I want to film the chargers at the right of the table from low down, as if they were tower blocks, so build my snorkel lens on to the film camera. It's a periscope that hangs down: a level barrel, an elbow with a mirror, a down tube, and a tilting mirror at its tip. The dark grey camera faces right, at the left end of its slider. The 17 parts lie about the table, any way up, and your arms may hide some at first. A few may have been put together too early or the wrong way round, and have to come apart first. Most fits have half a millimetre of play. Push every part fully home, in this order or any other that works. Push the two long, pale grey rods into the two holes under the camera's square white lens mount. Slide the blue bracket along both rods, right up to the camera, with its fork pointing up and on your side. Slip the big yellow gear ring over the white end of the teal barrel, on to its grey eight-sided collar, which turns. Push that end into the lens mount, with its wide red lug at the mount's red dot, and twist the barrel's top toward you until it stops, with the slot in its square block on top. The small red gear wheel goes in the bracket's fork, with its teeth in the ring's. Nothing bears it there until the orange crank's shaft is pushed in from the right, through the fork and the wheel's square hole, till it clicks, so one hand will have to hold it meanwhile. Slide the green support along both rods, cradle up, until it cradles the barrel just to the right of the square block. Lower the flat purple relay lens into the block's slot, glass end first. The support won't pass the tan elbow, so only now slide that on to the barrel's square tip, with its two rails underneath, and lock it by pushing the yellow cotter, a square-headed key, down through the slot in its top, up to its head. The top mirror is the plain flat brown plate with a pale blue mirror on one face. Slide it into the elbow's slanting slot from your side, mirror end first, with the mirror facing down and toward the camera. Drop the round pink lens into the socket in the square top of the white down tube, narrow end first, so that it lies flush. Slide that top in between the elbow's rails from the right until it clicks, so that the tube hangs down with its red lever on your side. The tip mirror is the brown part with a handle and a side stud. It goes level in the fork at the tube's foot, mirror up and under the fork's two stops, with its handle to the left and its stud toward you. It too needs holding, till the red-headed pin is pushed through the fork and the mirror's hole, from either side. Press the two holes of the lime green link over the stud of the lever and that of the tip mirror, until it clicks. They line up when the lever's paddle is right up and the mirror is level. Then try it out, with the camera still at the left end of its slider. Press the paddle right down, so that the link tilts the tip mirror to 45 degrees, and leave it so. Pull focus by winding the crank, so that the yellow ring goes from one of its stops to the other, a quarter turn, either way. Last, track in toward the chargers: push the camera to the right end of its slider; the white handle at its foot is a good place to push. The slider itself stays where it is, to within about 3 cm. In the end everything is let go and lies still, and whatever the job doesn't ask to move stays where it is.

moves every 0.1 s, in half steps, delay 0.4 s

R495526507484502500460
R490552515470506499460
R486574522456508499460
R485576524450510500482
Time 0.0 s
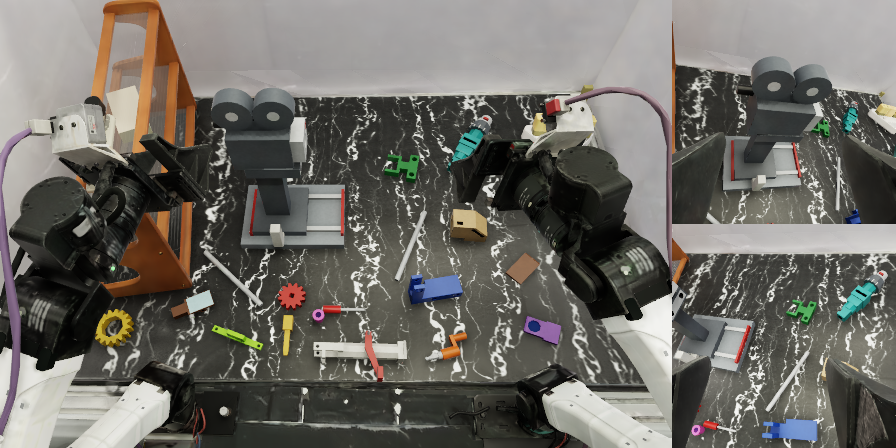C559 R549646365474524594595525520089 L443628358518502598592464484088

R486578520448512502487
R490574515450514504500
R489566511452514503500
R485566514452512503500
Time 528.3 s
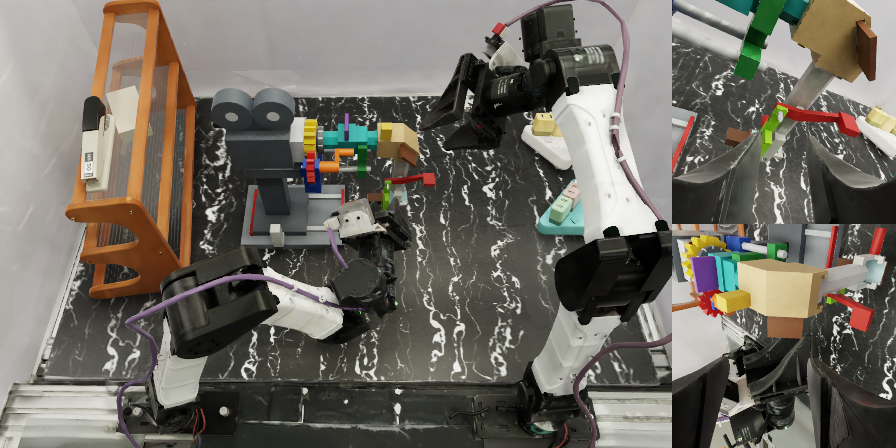C559 R535657386431564534568573501060 L514684374499487599588454495033

R491516507496492502500
R492504503
R494494499
R496490498
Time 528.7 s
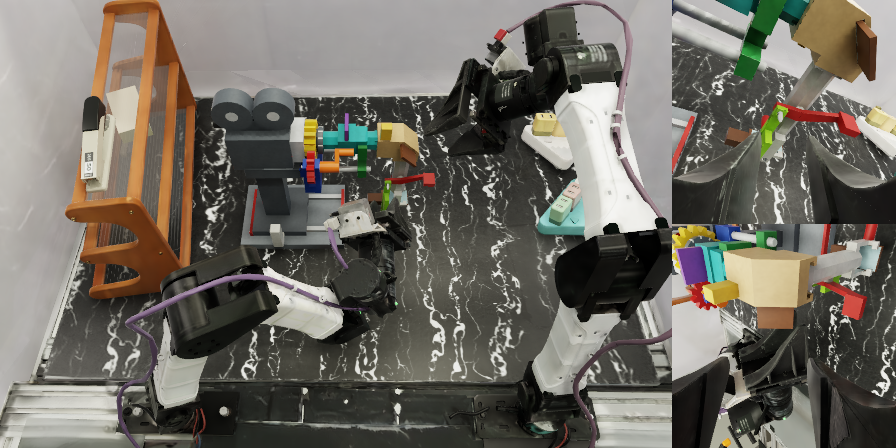C559 R536659385431566530569573498060 L514684374499487599588454495033

R498494500
R502496500
hold
hold
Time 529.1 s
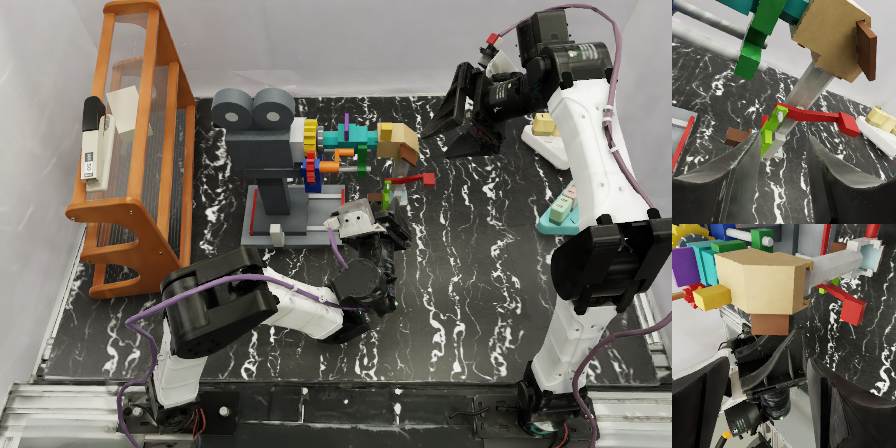C559 R534661386430566526568573499060 L514684374499487599588454495033

hold
R523508503498508500500 L498498500500500514507
R545518509496514498500 L498498500499498530507
R543518507496514498500 L498498502499498528505
R551518508498518498500 L500496502500498534500
R547512507500516498500 L502494502500500532500
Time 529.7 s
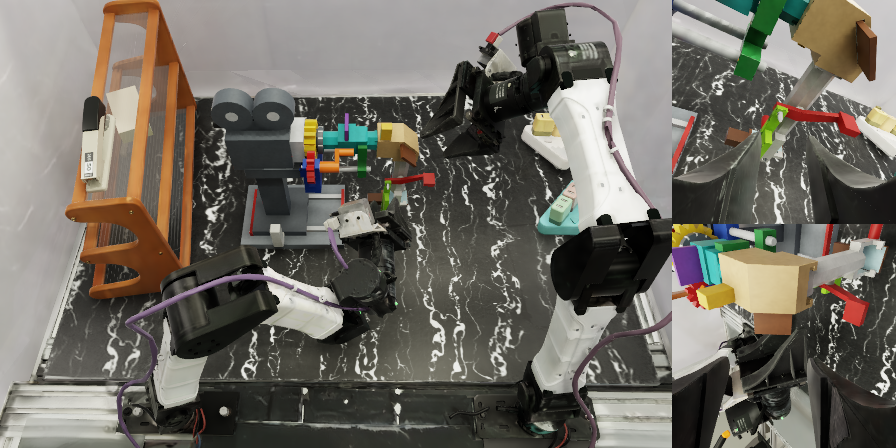C559 R534661386429566527568573499060 L514684374499487599589454495033

R547510507502516498500 L502490502500500532500
R539504506502514498500 L504488502501500524500
R527502503504510498500 L506484501501500530500
R514498500504506498500 L506484503500500538500
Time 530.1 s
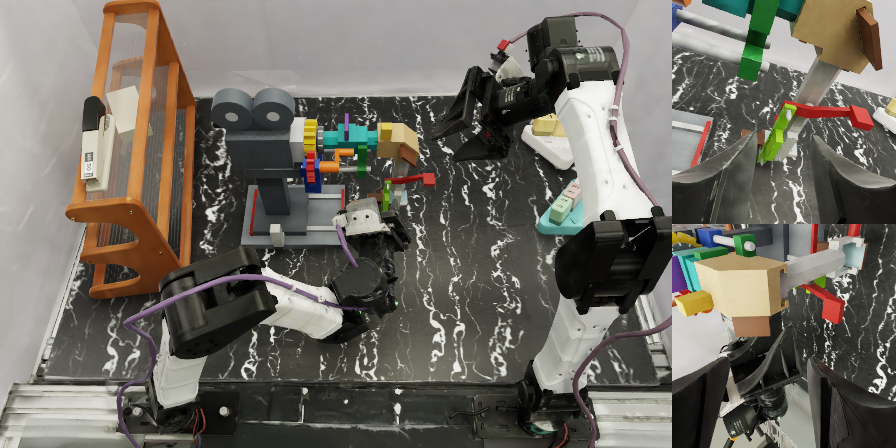C559 R539664387431567527568573492060 L513685374499488599594467497039

R510496499504504498500 L508484503501500546500
R510494499504504498500 L508484503500500550500
R510496499504506498500 L508484503500502552500
R510496499504504498500 L508484501500502554500
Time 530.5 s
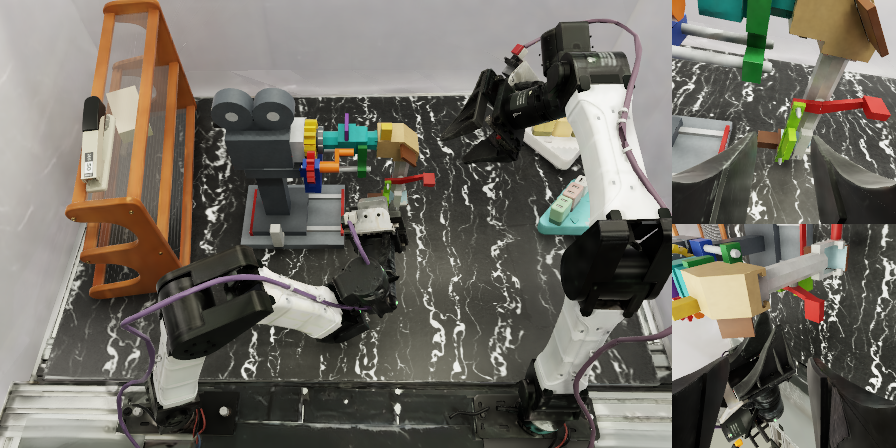C559 R543666387432567529567573489060 L512685374499489599598480498039

R510498501502504498500 L508482501500502554500
R507500505 L508482503500502554500
R505504506 L508482503500502554500
R502504504 L508482501500502554500
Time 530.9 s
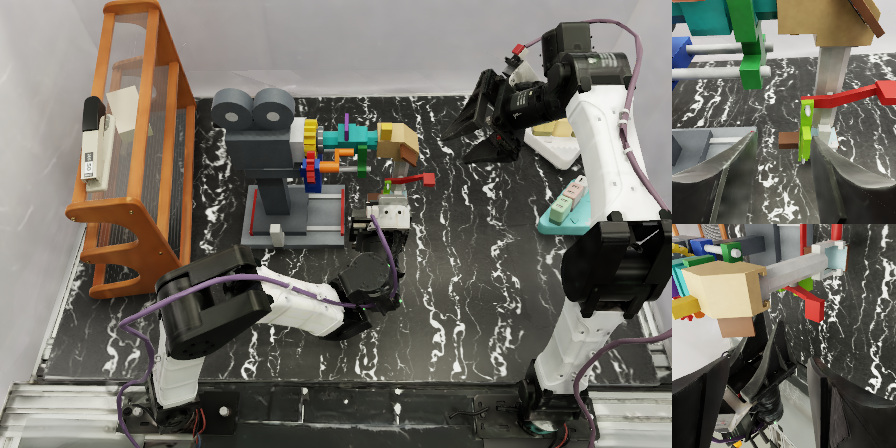C559 R544666387432567530567573489060 L511685375500491600600507500039

R500504504 L508480501500500554500
R500504504 L508480501500500552500
R500502504 L508480503500500552500
L506482501500500552500
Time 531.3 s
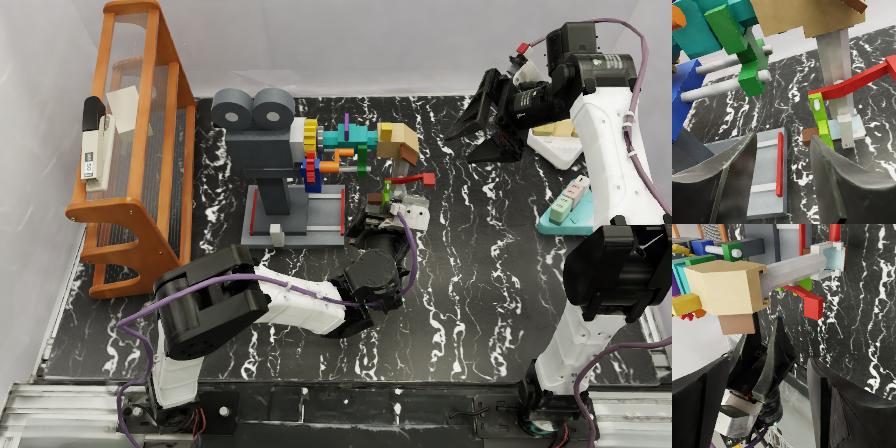C559 R545665387433567532568573489060 L510685375502492600594534501039

L506484501500500554500
L506484501500500554500
R498504502 L506484503500500552500
R498506502 L506486503500500552500
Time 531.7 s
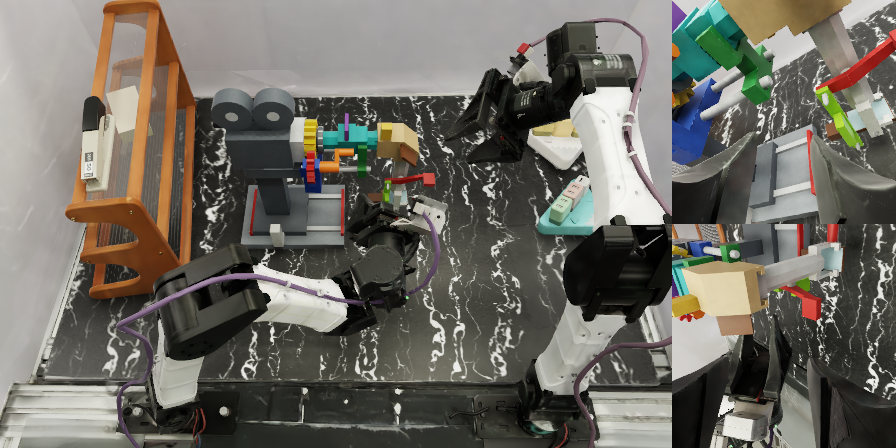C559 R545665387433567532568572489060 L509684376502494600581558501039

R500506500 L506486503500498552500
R500506500 L508488503500498552500
R500504500 L508490503500498552500
L506494503500498554500
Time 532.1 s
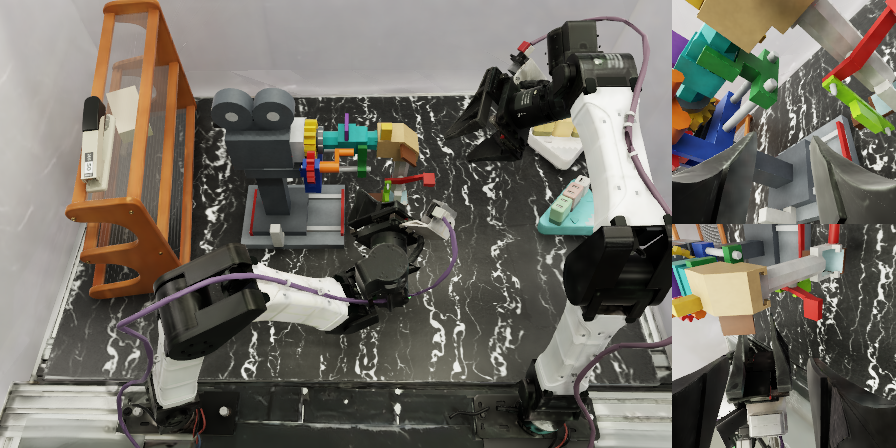C559 R545664387433567533568572490060 L509683376503496600562578501039

L504498504498498557500
L506500503498496557500
L507502505498496557500
L507502505498496555500
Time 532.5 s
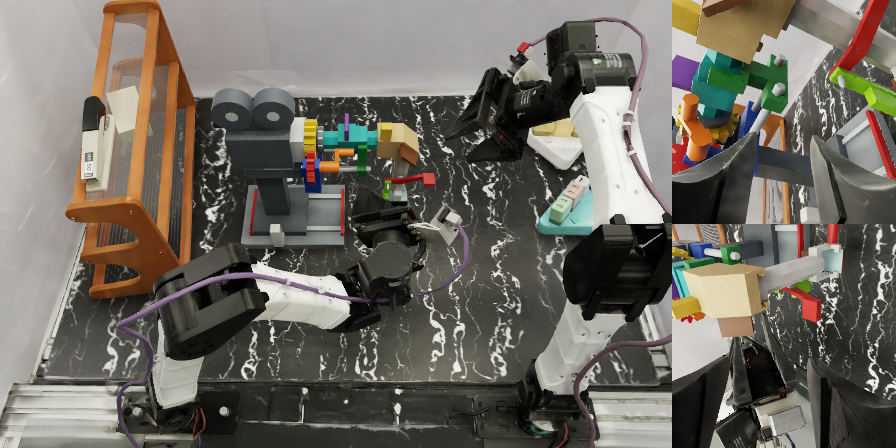C559 R545665387433567532568572489060 L508681376503497600540592501039

L507506505499496540500
L507510505499496526500
L509510505499498512500
L509512505
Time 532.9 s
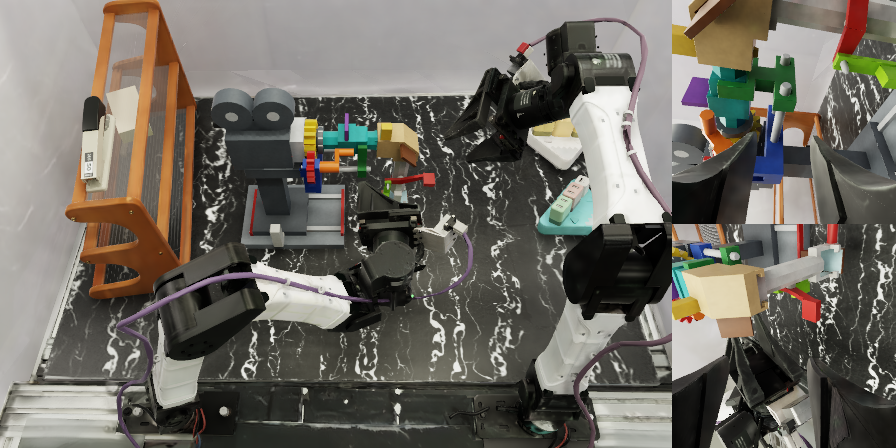C559 R545665387433568532568572489060 L508679376503499600514599501039

L509512505
L509512505
L506512503
L502508502
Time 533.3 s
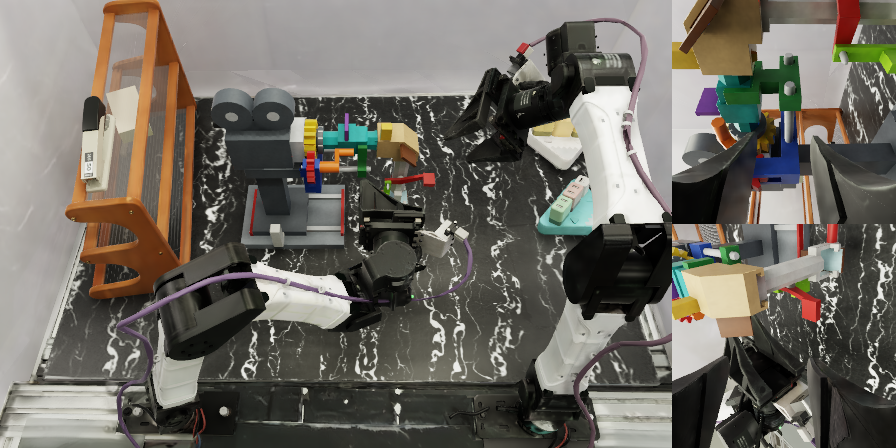C559 R545665387433568532568572489060 L508679376503499600500600501039

hold
hold
L498496500
hold
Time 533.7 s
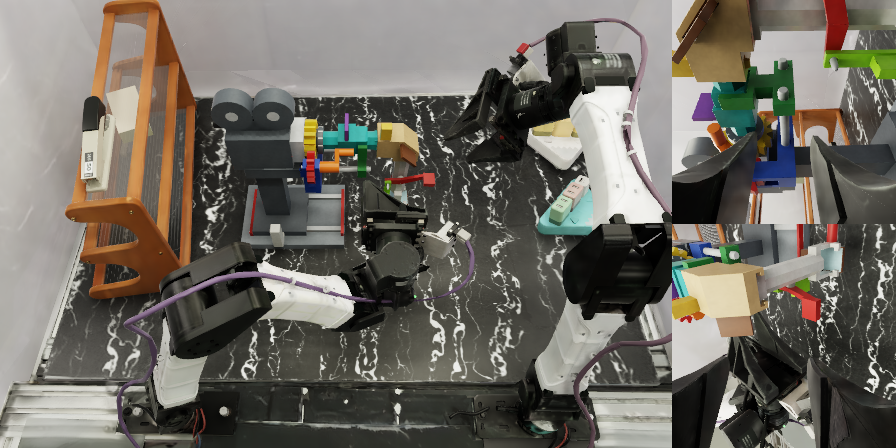C559 R545665387433568532568572489060 L509680377503500600498600500039

hold
L498498516500500498493
L495498531500500500493
L493500543500500500494
L495504545
L504510534
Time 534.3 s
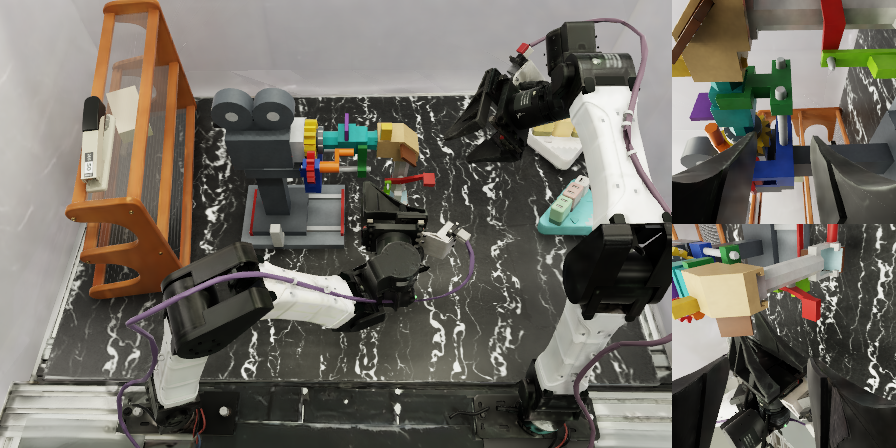C559 R545665387433568532568572489060 L509681377502500600498600500038

L509508527498508502500
L510508521498508502500
L510506521498508502500
L508508521498506502500
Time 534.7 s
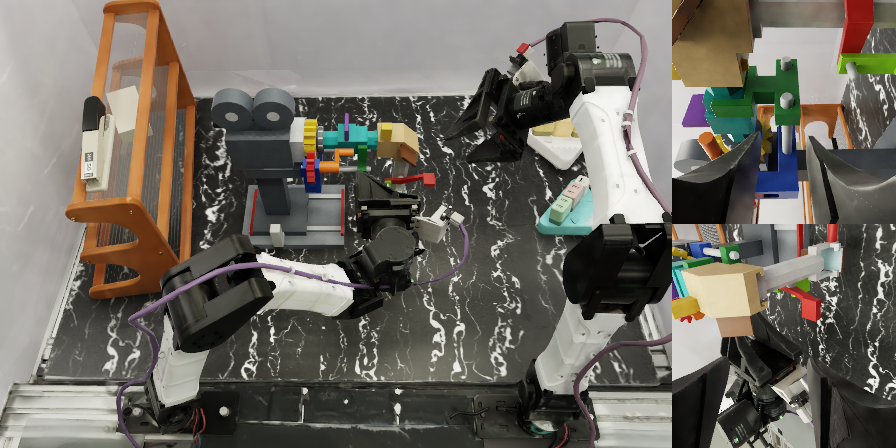C559 R545665387433568532568572489060 L505679383498499600500600501032

L508508519498506502500
L508510519498506502500
L508508517498506502500
L510508513498508502500
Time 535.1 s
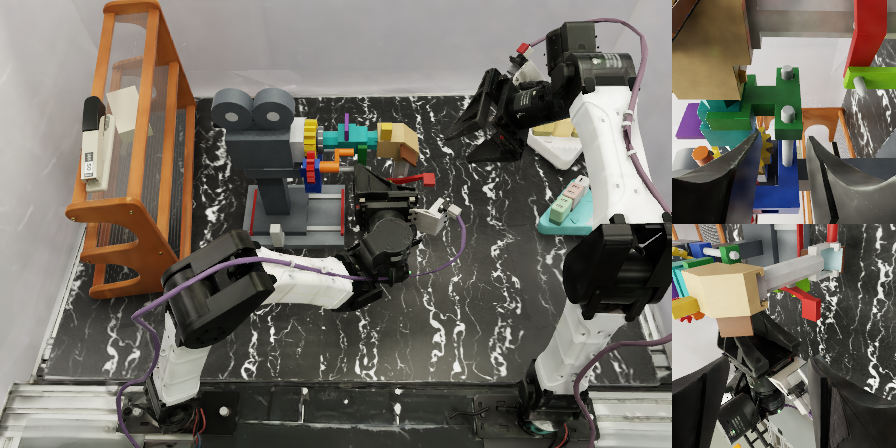C559 R545665387433568532568572489060 L505679386498499600500600501032

L511508507498508502500
L512508503498508502500
L512508501498506502500
L510508501498506502500
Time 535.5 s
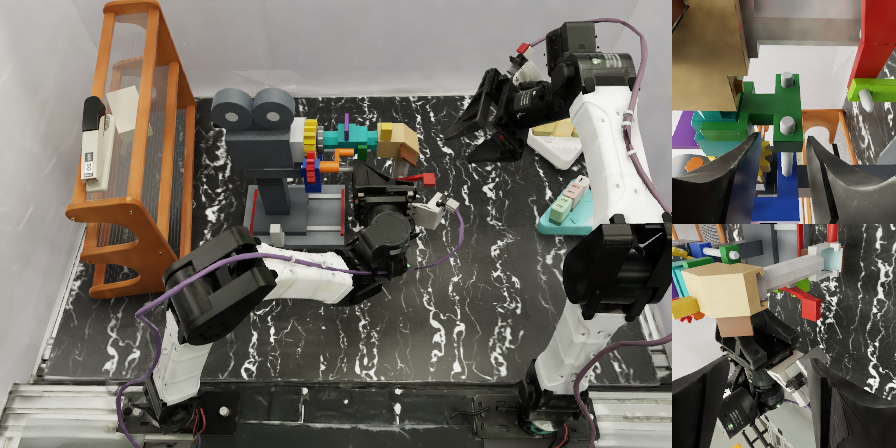C559 R545665387433568532568572489060 L505679389498498600500600502032

L510508501498506502500
L510508501498506502500
L506508501
L504506500
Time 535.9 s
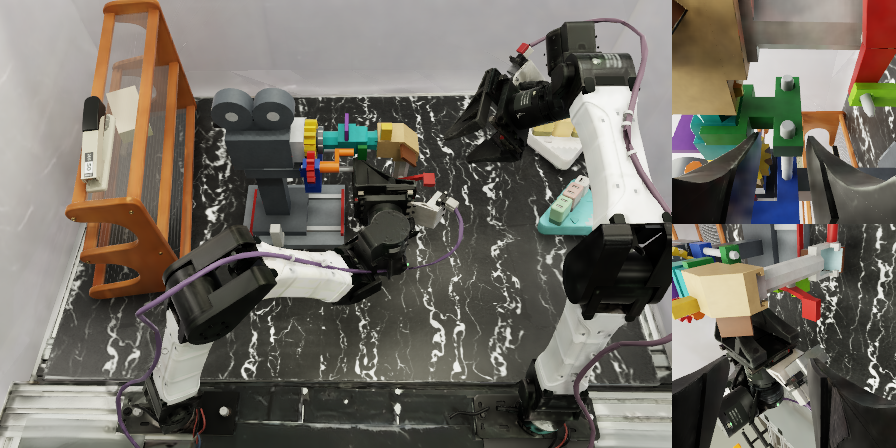C559 R545665387433568532568572489060 L505679389499498600500600502032

L502506500
hold
hold
hold
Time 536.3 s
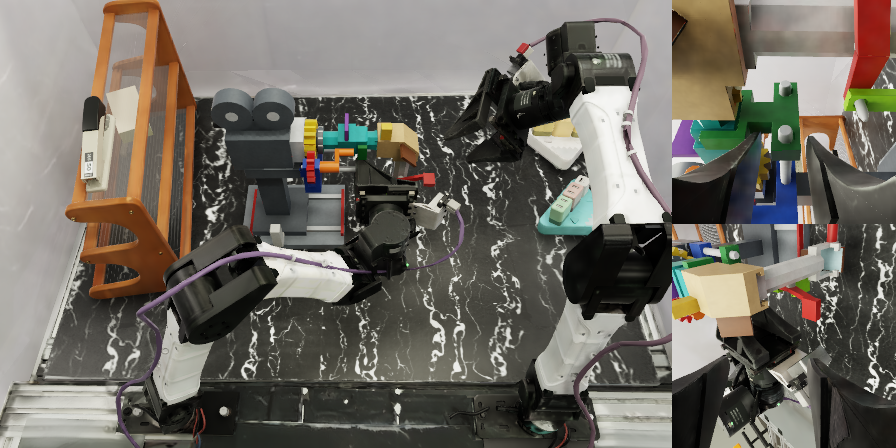C559 R545665387433568532568572489060 L506680390501499600500600501032

hold
hold
L498500498500498500468
L498500498500498500468
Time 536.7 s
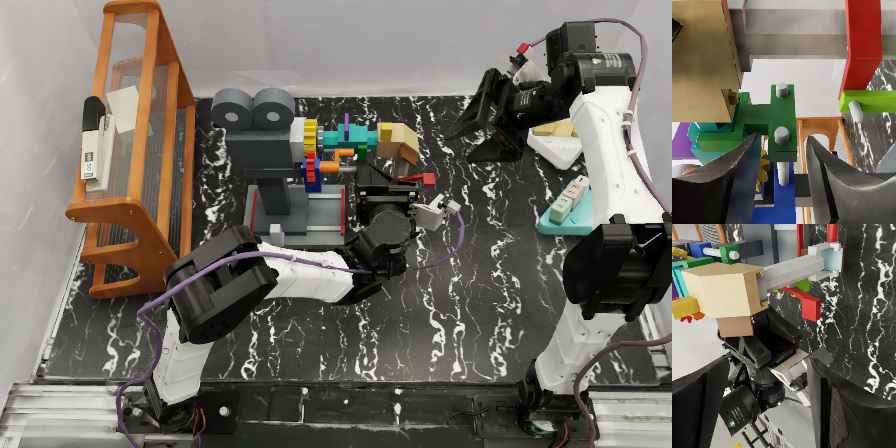C559 R545665387433568532568572489060 L506680390502499600500600501032

L498500498500498500480
L498498498500498500481
L498498498500498500481
hold
hold
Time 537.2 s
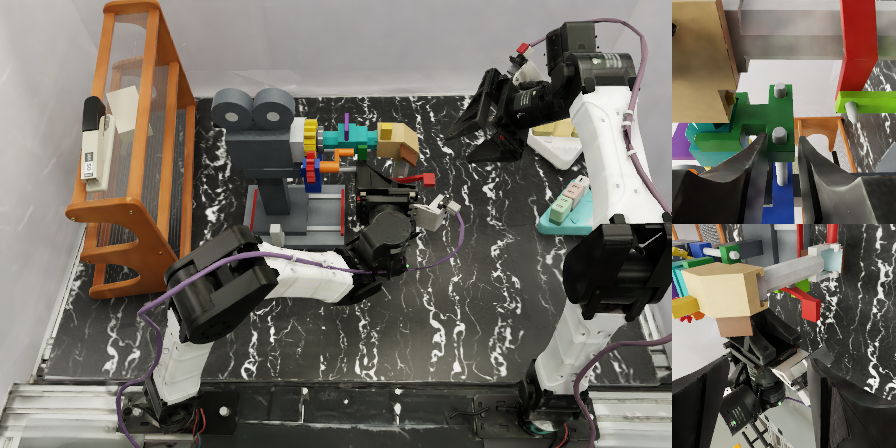C559 R545665387433568532568572489060 L506681390502499600499600501020

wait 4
L488498501500494498490
L478500502501488494490
L480500502501490494490
L474500503502488496490
L470500503502486496490
L466500504500484496490
L466500504500484496490
L460500503500482496490
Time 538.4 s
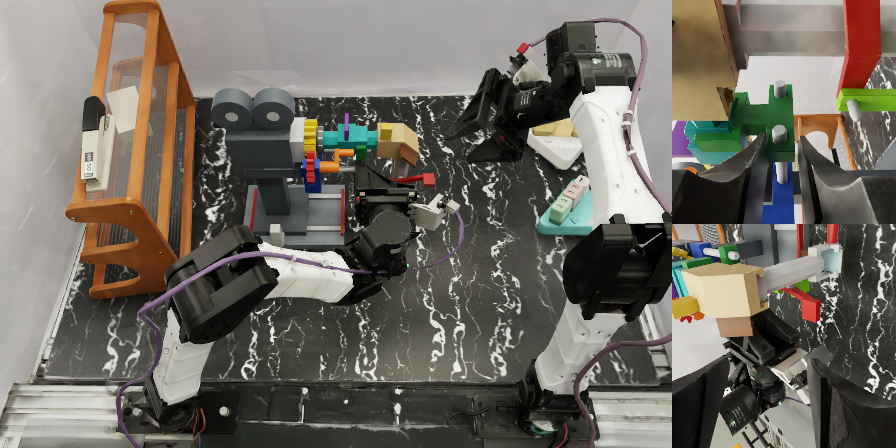C559 R545665387433568532568572489060 L506681390500499600500600501020

L454500503500480496490
L448502504500478496490
L450502504500478496490
L450500504500478498490
L450500504500478498490
L450502504500478498490
L450502504500478498490
L450502504500478498490
L450502504500478498490
L452500503500480498490
L452502501500480498490
L452502501500480498490
R484526502495494491460 L468500502500486498514
R468552502488488483460 L486500500500492500513
R468556502488488481460 L488500499500494500512
R462576502483484476478 L521498494500510500500
R466582500483484472483 L545498489500520500500
R472576501487484471500 L548498476500522500500
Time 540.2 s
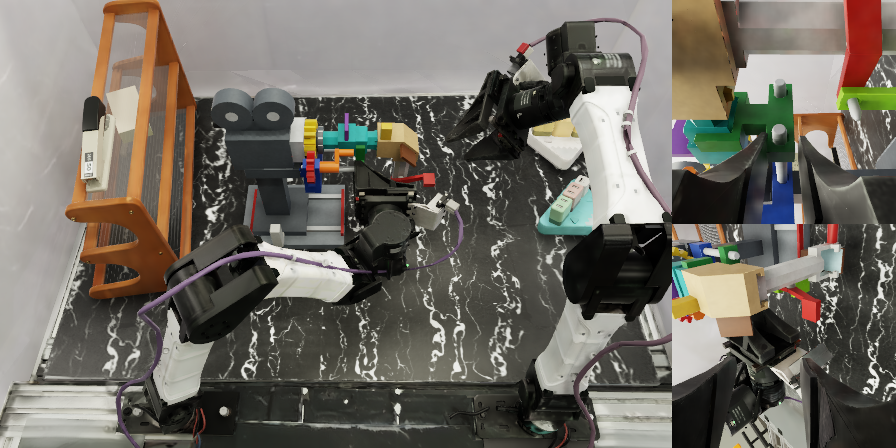C559 R545665387434568531568572489035 L504681390497499600500600501026

R476570499487484473500 L548498462500520500500
R489550495492488479500 L550500446500520502500
R500530496496492484500 L549500434500518502500
R503518494499494488500 L540498429500516502500
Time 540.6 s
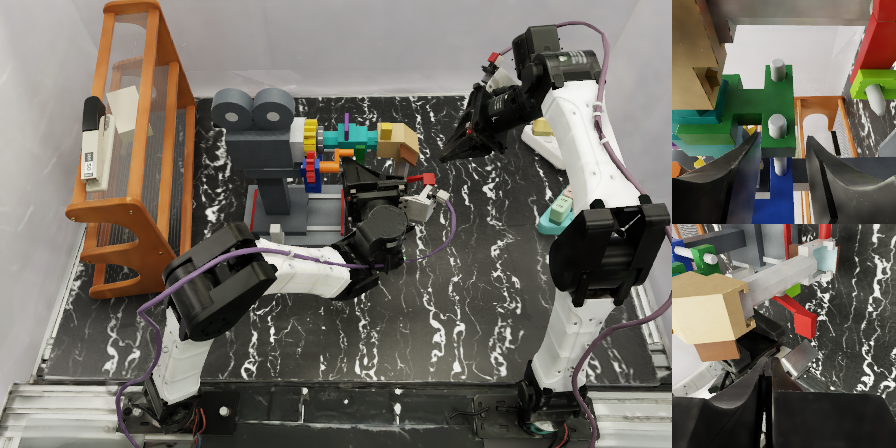C559 R538674388437575522574566488000 L500681391490500600500600500032

R503514494499496490500 L534492430502514498500
R501514494499496492500 L518460444501514492500
R501514494499496492500 L505426457502516482500
R499514494499496492500 L495400470503516475500
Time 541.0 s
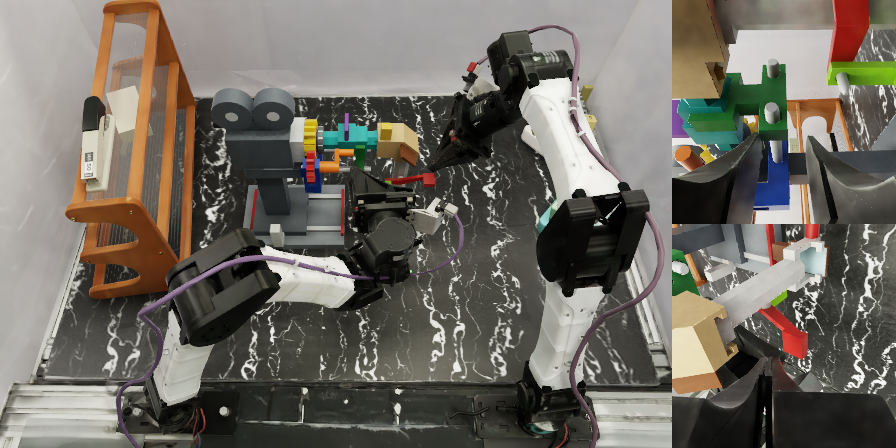C559 R536680389441579516579561489000 L504682385494500600499600500032

R499512494497496494500 L489392473503516472500
R500508496 L489406475499518474500
R500506498 L500436478496520484500
L500438480496520482500
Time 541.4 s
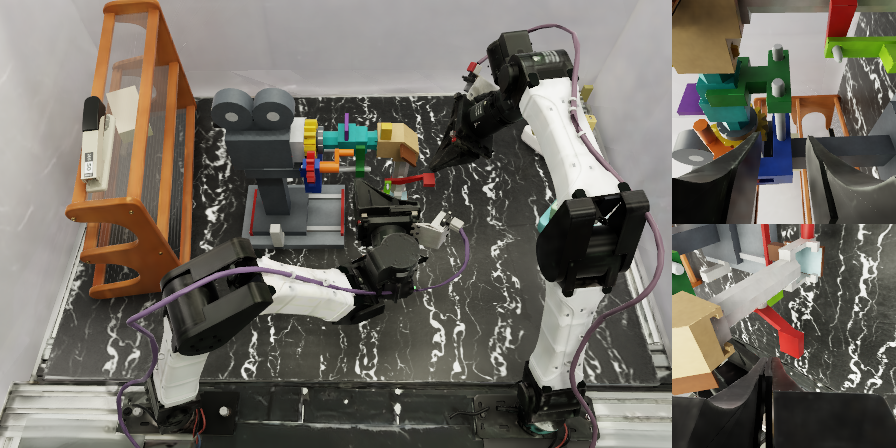C559 R536680389443581516580559489000 L504678379495500600501600500032

L496434480498522478500
R500496502 L502438482498522480500
R498496502 L498426478499524472500
L493422477500524466500
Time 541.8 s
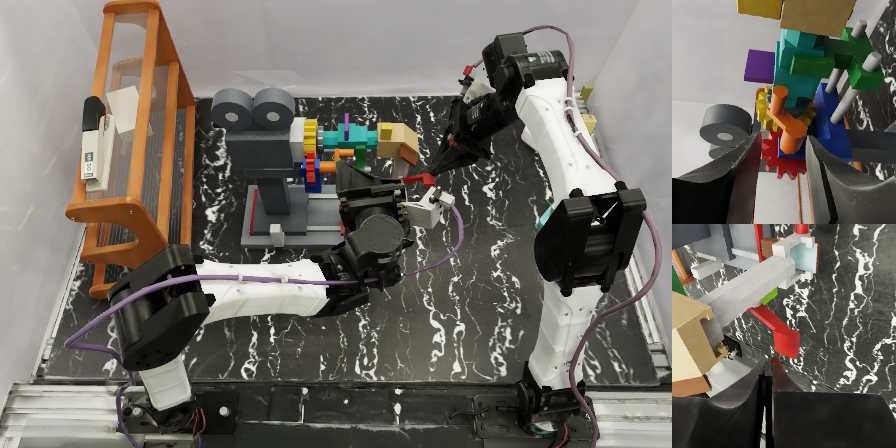C559 R536682388445582514582557490000 L498663376495499600516599501032

L496430478498526468500
L487430475499526460500
L481432474499528454500
L475446473498528450500
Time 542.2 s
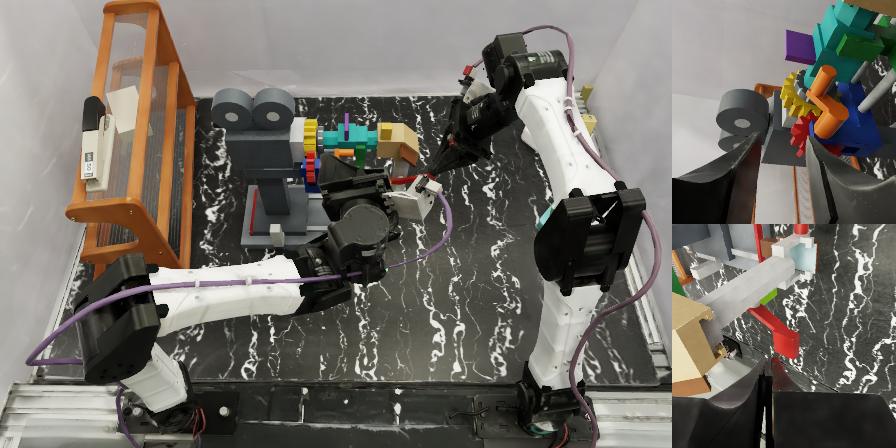C559 R536682388445582514582557490000 L493655374496500600527596501032

L471456471498528448500
L471482471498528448500
L473510471496530450500
L477544472495530454500
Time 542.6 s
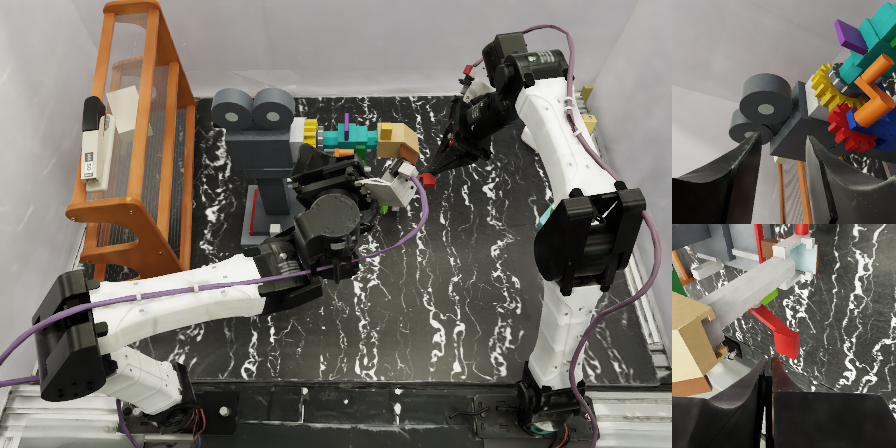C559 R536682388445582514582557490000 L486645370500500600545589500032

L481558472495532454500
L487570473497530454500
L491574475497530456500
L502566480500528462500
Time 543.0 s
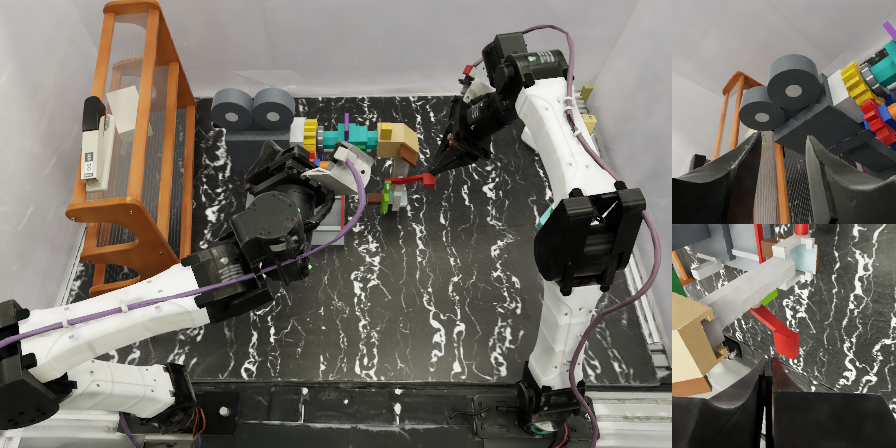C559 R536682388445582514582557490000 L474639366504497600569572499032

L512556485500528466500
L521544488503526472500
L525538489503524475500
L527532491502522482500
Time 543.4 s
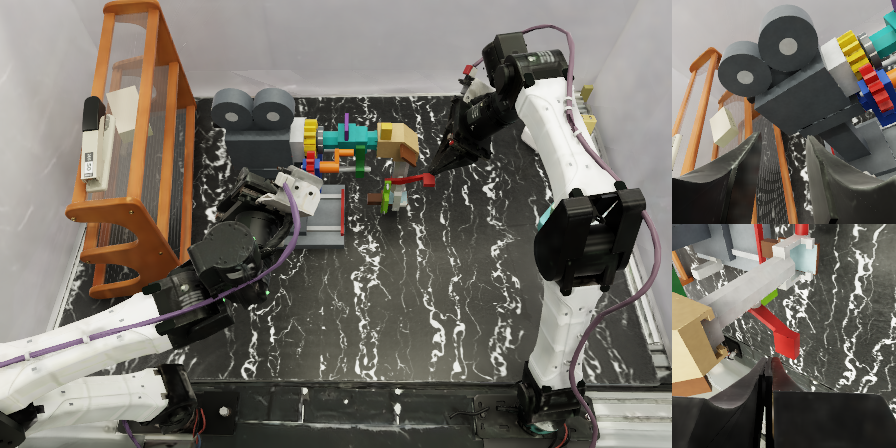C559 R536682388445582514582557490000 L465650362508498600582557495032

L527524491502522484500
L527516493503522488500
L525516493503520490500
L525516493503520490500
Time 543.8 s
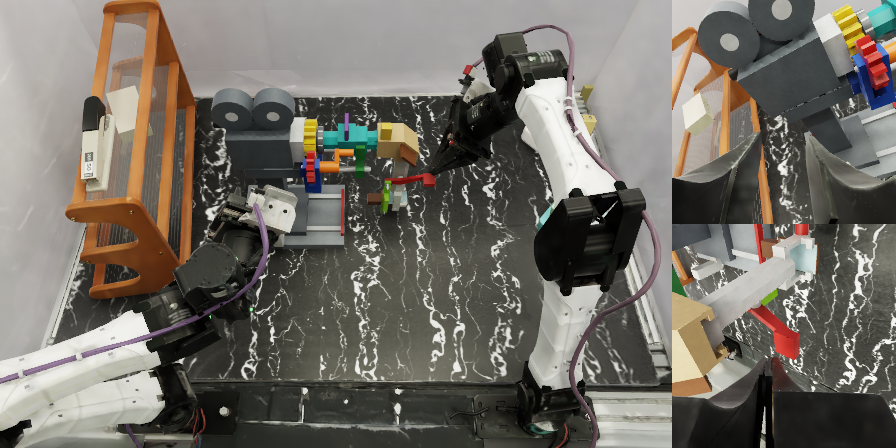C559 R536682388445582514582557490000 L462657361510497599588547492032

L527518493503520492500
L527518491503520492500
L529512493503520494500
L530506495504520496500
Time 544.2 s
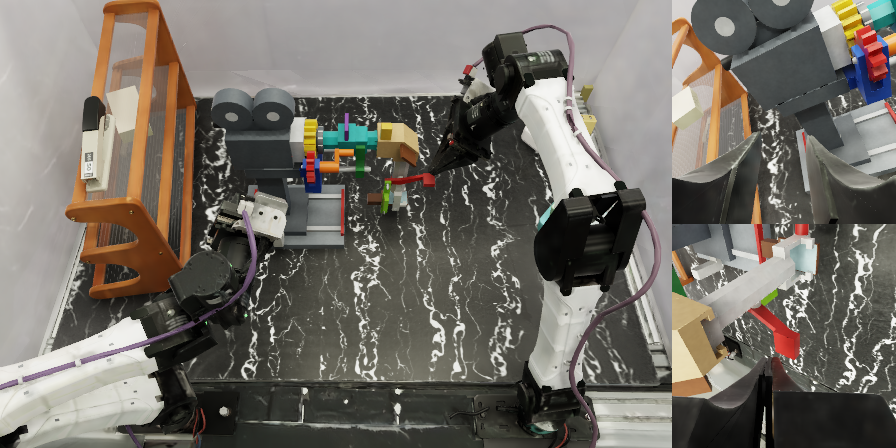C559 R536682388445582514582557490000 L461661360511496599591541491032

L532502496504520498500
L532502496504518500500
L534504494502518500500
L534504494502518500500
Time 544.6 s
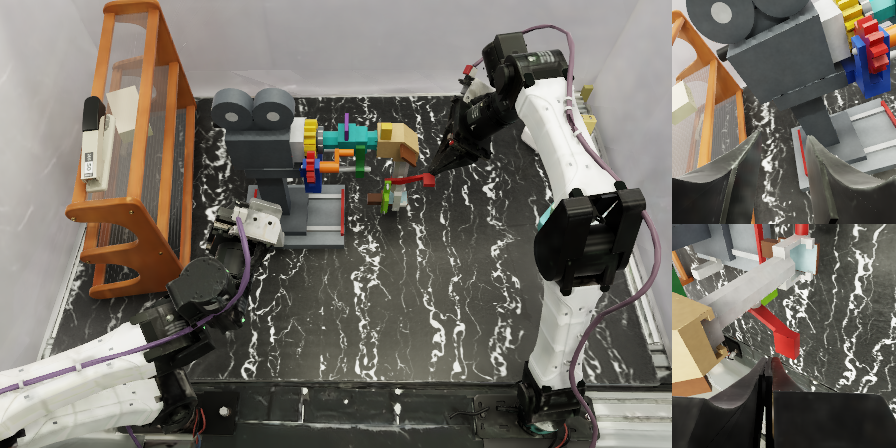C559 R536682388445582514582557490000 L460663360512496599592538491032

L530502495502516502500
L524502495502514502500
L518500496500510502500
L512500497500506502500
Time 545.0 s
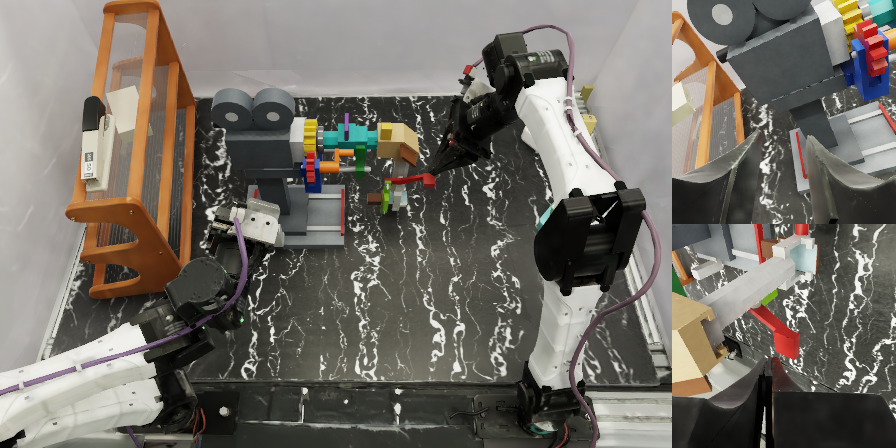C559 R536682388445582514582557490000 L460663360512494599593537490032

L506500497
hold
hold
L496498500
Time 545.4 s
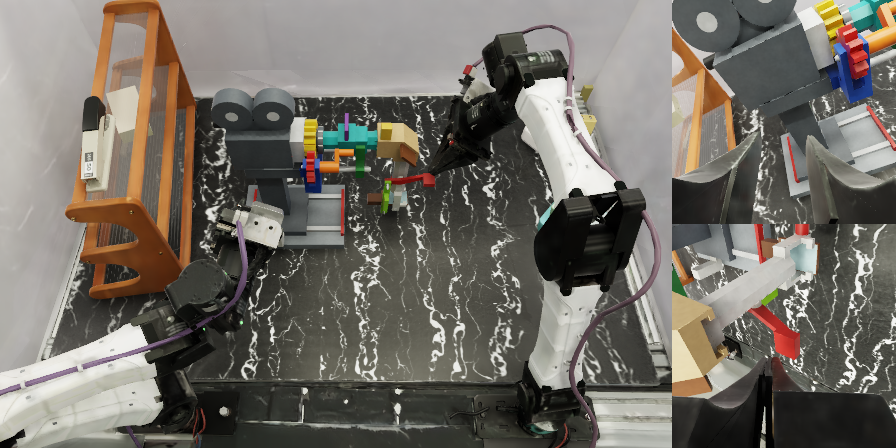C559 R536682388445582514582557490000 L463663359519494598592536485032

L496498502
L496498502
L496498500
L496498500
L496498500
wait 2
R500510500
R498520498
R498524498
R500526496
R506520499
R512520501
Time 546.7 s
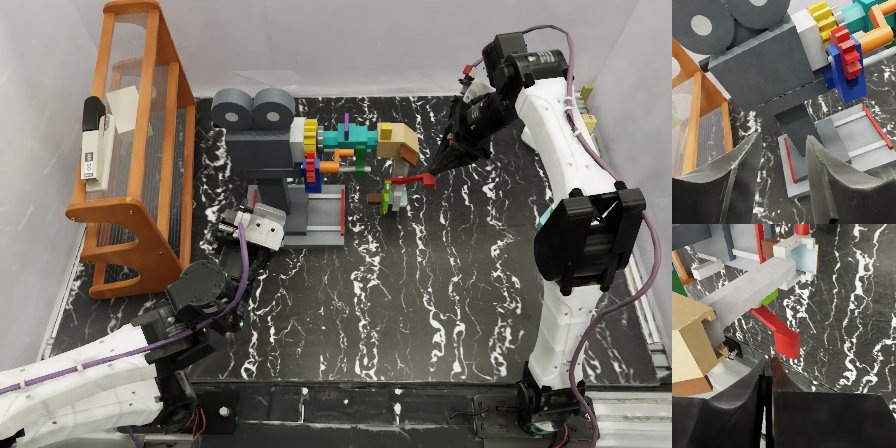C559 R536682388444582514582557490000 L464663359520494598592537484032

R514524498
R516526498
R514524496
R514522498508500501500
